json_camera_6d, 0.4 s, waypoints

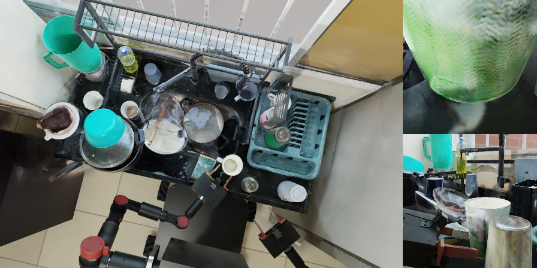R 253 337 1222, -60 -80 -8, 79 -61 8, 70. L 106 177 1385, 63 -67 39, 75 66 -7, 69. Camera 1422, 0 -12 -99
{"right": {"position": [0.253, 0.337, 1.222], "rotation": [0.113, 0.012, -0.994, 0.792, -0.605, 0.083], "gripper": 0.070}, "left": {"position": [0.106, 0.177, 1.385], "rotation": [0.207, -0.337, -0.919, 0.749, 0.658, -0.073], "gripper": 0.069}}

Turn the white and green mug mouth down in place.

{"right": {"position": [0.253, 0.337, 1.222], "rotation": [0.109, 0.005, -0.994, 0.789, -0.608, 0.084], "gripper": 0.070}, "left": {"position": [0.122, 0.159, 1.391], "rotation": [0.204, -0.334, -0.920, 0.743, 0.665, -0.077], "gripper": 0.070}}
